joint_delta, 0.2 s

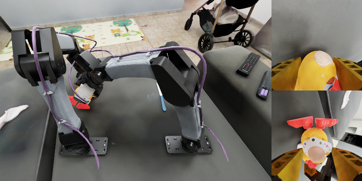R joints 60 119 89 -22 -12 -100, 242 249 99, 13 63 -76, 23 73 64, 66. L joints 11 118 84 -67 17 18, 337 247 35, -13 -32 -94, -8 -94 33, 76. Camera -102 14 570, 58 -2 -81, -2 -100 1

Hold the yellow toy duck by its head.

R501500493496502502495 L500500500500500500492
